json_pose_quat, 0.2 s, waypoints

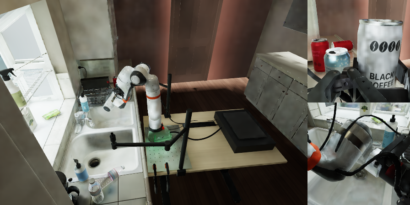R 304 -421 133, -32 -95 1, -95 32 -3, 57. Camera 128 1158 1090, -8 -80 -59, -99 10 0
{"arm": {"position": [0.304, -0.421, 0.133], "rotation": [0.572, 0.401, -0.577, 0.422], "gripper": 0.057}}

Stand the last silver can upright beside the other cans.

{"arm": {"position": [0.306, -0.420, 0.109], "rotation": [0.576, 0.411, -0.572, 0.414], "gripper": 0.056}}
